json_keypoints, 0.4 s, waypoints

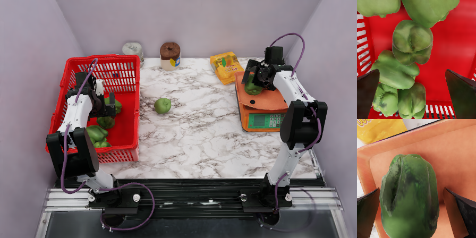R 493 -312 136, 61 -2 -79, -23 -96 -15, 98. L 328 383 120, 39 7 -92, 11 -99 -3, 100. Camera -159 45 959, 49 0 -87, 0 -100 0
{"right": {"points": [420.0, -310.3, 230.5, 506.7, -255.6, 144.6, 480.1, -368.9, 126.5]}, "left": {"points": [281.2, 374.4, 230.2, 334.9, 323.5, 118.2, 321.3, 443.1, 122.0]}}

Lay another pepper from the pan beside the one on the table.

{"right": {"points": [420.0, -310.3, 230.5, 502.2, -275.2, 141.5, 484.6, -349.8, 129.6]}, "left": {"points": [281.1, 374.5, 230.3, 334.8, 323.3, 118.2, 321.1, 443.5, 122.1]}}
